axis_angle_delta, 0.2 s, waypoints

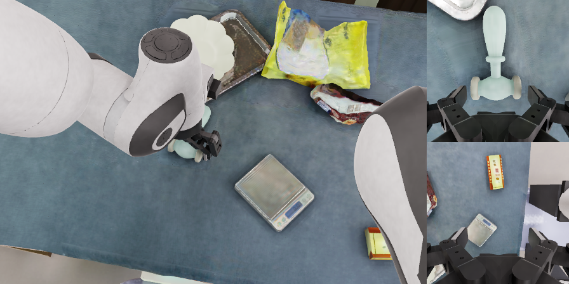R 327 -251 314, -2 1 -100, -100 0 2, 85. L 463 63 34, -2 -3 -100, -27 -96 3, 85. Camera 110 -41 859, 41 6 -91, 14 -99 0

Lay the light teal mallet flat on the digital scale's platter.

left position: 0.2 0.2 -0.8; rotation: 0.70 -0.64 0.30 1.4; gripper: 8.5
